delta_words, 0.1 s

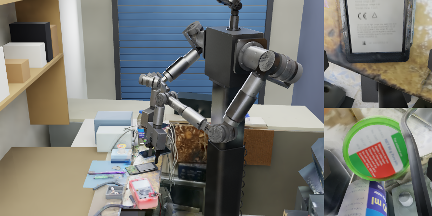R -63 845 1901, -12 99 9, -56 1 -83, 80. L -44 870 1675, -13 99 -6, -36 1 93, 80. Camera 927, 0 34 94, 100 0 0

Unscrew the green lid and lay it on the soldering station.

R left 1 down 5 away 1 tipaway 0 L right 2 up 3 away 3 tipaway 1 cw 2 tipleft 3
